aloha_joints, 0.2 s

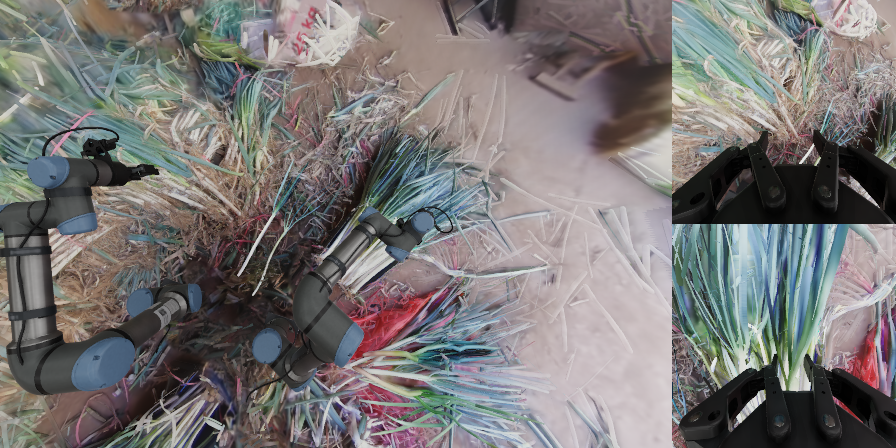R joints -115 -126 -77 -63 90 9, 606 -687 282, 6 -3 -100, -57 -82 -1, 40. L joints -67 -71 -97 -80 84 -10, 464 287 624, 38 4 -93, 49 -86 16, 67. Camera 309 -455 1489, 20 7 -98, 29 -96 -1
[-1.171, -1.243, -1.701, -1.395, 1.467, -0.180, 0.77, -1.999, -2.202, -1.352, -1.092, 1.569, 0.165, 0.46]

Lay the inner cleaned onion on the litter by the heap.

[-1.171, -1.243, -1.701, -1.395, 1.467, -0.180, 0.78, -1.997, -2.189, -1.344, -1.107, 1.568, 0.166, 0.44]
